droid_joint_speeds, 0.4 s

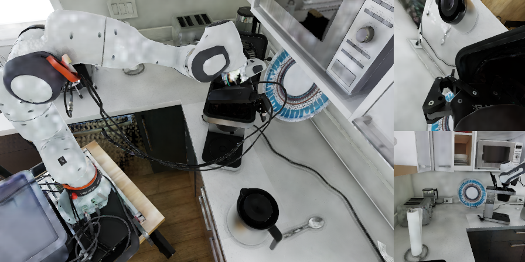R joints -6 3 -24 -110 -26 130 -28, 539 -378 280, 10 -47 -88, -20 86 -48, 87. Camera 39 -602 873, 43 44 -79, 71 -70 0

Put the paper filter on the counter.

[-0.01, 0.01, 0.01, 0.02, -0.01, -0.03, 0.00, 0.00]
